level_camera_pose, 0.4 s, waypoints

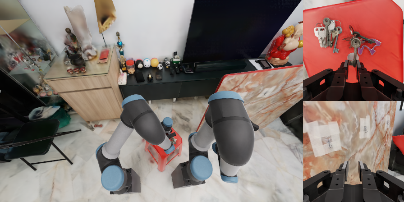R 611 713 405, 62 21 75, 77 0 -64, 20. L 106 1101 434, 1 100 0, -90 1 -44, 14. Camera 1173, -2 79 62, 100 3 0
R653678351562521575577500436020 L526775359501600500410501456014

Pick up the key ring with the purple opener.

R655682353557534575580497440020 L521752359500600500410501457000
